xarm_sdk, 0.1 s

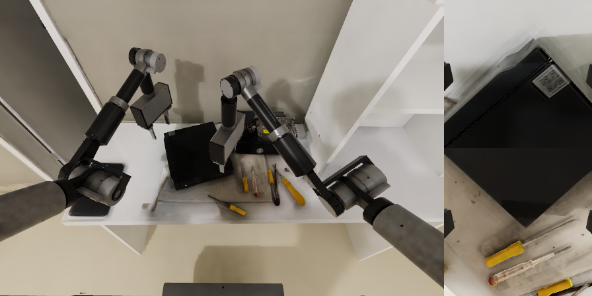R 575 -15 94, 0 -1 -100, 90 -44 1, 82. L 727 246 88, 0 0 -100, 90 -43 0, 82. Base. Camera 146 -1 684, 63 1 -78, 1 -100 0
right.set_servo_cartesian([574.6, -15.5, 93.8, 179.7, 0.2, 64.0])
right.set_gripper_position(850)
left.set_servo_cartesian([727.2, 246.3, 88.4, 180.0, 0.2, 64.8])
left.set_gripper_position(849)
base.move(0.0, 0.0, 0.0)

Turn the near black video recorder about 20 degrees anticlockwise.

right.set_servo_cartesian([574.6, -15.6, 93.8, 179.6, 0.3, 63.9])
left.set_servo_cartesian([727.1, 246.3, 88.4, 180.0, 0.2, 64.7])
base.move(8.7, -3.7, 0.0)
